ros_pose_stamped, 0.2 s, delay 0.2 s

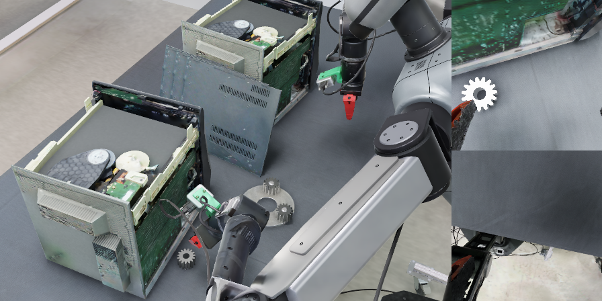R 191 -208 173, -13 2 -99, 17 -98 -4, 93. L 356 261 101, 54 -33 -77, -31 -93 18, 94. Camera -18 904 1015, 34 -65 -68, -89 -46 0
right_pose: {position: {x: 0.1908, y: -0.2082, z: 0.1734}, orientation: {x: -0.994, y: -0.086, z: 0.064, w: 0.017}}
right_gripper: {position: 0.0933}
left_pose: {position: {x: 0.3559, y: 0.2610, z: 0.1012}, orientation: {x: 0.934, y: -0.119, z: 0.307, w: 0.138}}
left_gripper: {position: 0.0938}

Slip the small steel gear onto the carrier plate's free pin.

left_pose: {position: {x: 0.3661, y: 0.3124, z: 0.0859}, orientation: {x: 0.912, y: -0.183, z: 0.359, w: 0.075}}
